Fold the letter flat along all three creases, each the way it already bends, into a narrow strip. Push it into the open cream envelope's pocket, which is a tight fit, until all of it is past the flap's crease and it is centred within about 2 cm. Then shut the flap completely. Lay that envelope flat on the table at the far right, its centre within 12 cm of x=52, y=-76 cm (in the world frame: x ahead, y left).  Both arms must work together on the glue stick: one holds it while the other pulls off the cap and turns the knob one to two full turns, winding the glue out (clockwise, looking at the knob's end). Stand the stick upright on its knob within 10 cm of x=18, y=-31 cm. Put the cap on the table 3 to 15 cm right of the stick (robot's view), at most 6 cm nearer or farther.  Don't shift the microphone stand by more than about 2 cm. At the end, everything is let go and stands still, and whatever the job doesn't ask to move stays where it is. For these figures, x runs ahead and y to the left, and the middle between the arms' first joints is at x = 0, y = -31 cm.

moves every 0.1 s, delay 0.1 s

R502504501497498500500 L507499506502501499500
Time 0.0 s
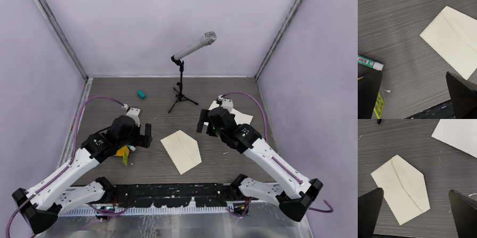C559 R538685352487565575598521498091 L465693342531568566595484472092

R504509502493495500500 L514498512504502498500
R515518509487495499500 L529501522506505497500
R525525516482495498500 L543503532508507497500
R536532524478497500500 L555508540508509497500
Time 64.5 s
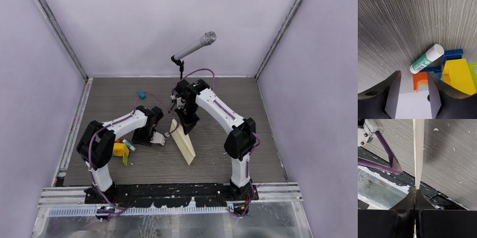C559 R513701350476596484584529546001 L449731352476597494482489402040

R507496496502496497500 L482493500491509507500
R507497496502496497500 L489489501495507504500
R507497497502496497500 L493488502497505503500
R506497497502496498500 L494488502498504502500
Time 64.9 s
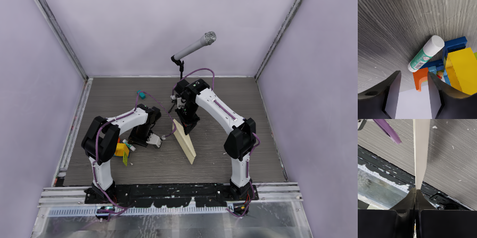C559 R513701350477596484584528546001 L445733352469594487476479405040

R505497498502496499500 L495488502499503502500
R503496499502497500500 L495488502499503502500
R502496499 L495489501
R501496499 L496492501
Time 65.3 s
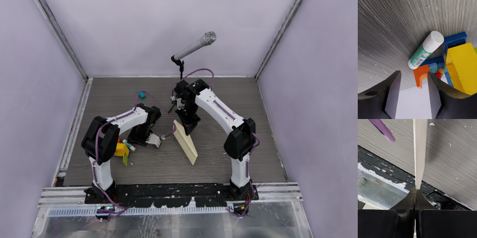C559 R514701349480597484584526549001 L444731353468594486474478406040

R500496499 L497495499
R500496499 L499497500
R500496499 L501497501
R500498500 L502498501
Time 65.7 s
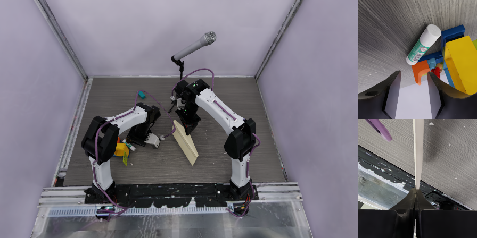C559 R515700349479597485583525550001 L443730352466593485474476407040

L502498501
L501498501
L501498501
L501499501
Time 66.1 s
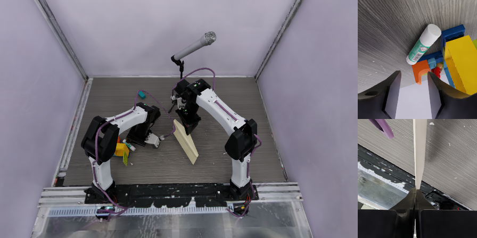C559 R515699349479597486583526550001 L443730352466593485473476407040

hold
hold
hold
hold
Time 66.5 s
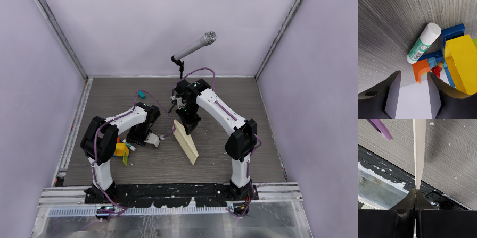C559 R515699349479597486583526550001 L443729353467593486473477406040

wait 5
R507502505502499497500
R515502511505499494500
R528501525511498489500
R539500536515497486500
R551497550520497482500
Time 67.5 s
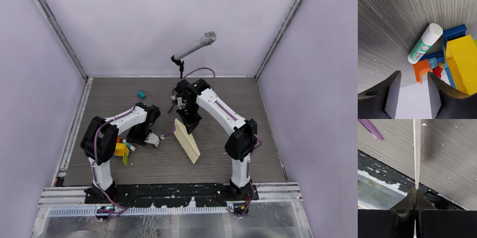C559 R518700351484598490583519552001 L443730353467593487473477406040

R559494559523497480500
R562491564524497477500
R564491564523498475500
R563491566522498474500
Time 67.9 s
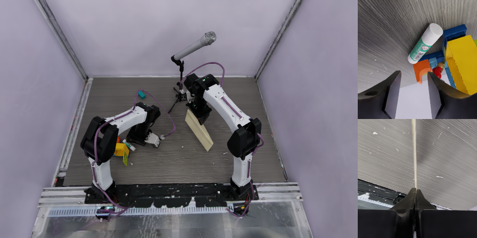C559 R534699365501600507584495555001 L443730353467593487473477406040

R563493568521499472500
R564495568518500470500
R564494568517501469500
R564492567516502468500
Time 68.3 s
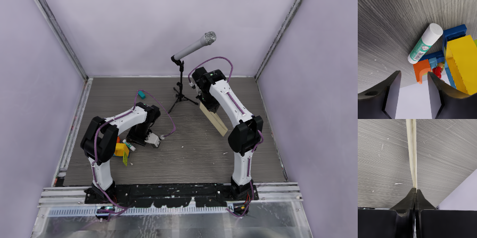C559 R550698382523594524579467552001 L443730353467593487473477406040

R565490567516503468500
R563494565514503470500
R561497563513503473500
R557506556511503479500
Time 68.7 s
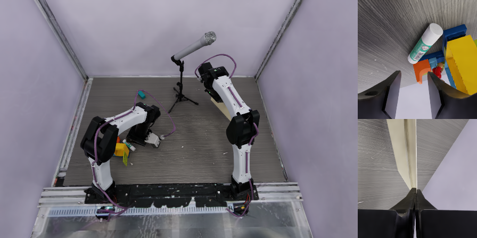C559 R567699399546582533568443546001 L443730353467593487473477406040

R554512550509502484500
R551516544508501489500
R549521538505500492500
R548527534503500493500
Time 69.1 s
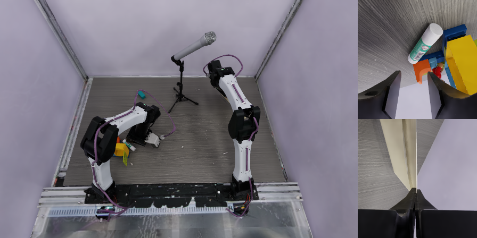C559 R582703412556574537562433541001 L443730353467593487473477406040

R546530534502500494500
R544533533502500496500
R542538532
R537547528
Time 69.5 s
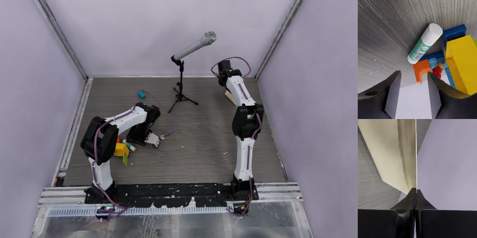C559 R595707420560569539557428539001 L443730353467593487473477406040

R532552525500501502500
R523547523
R517540521504500500500
R512536516504500500500
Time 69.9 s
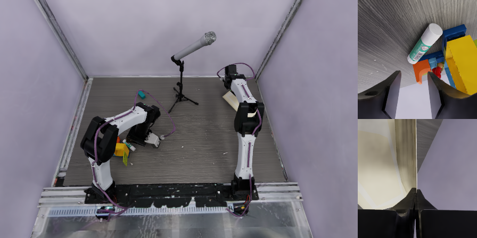C559 R605721425560571536559430541001 L443730353467593487473477406040

R511536512
R509532508501500500500
R509526506
R507518506
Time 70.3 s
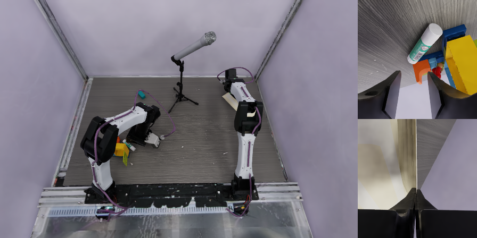C559 R607729427560571537558430540001 L443730353467593487473477406040

R505514505
R503509502501501500516
R500506499500502500516
R495501495500502500514
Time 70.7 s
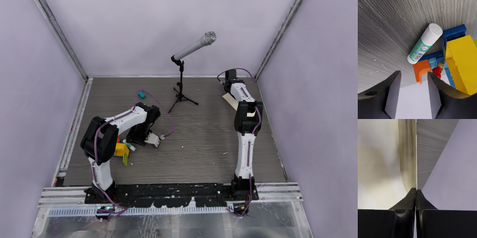C559 R607730427560571537558429540009 L443730353467593487473477406040

R490495492
R489491492
R488485493502501500500
R489482497504501500500
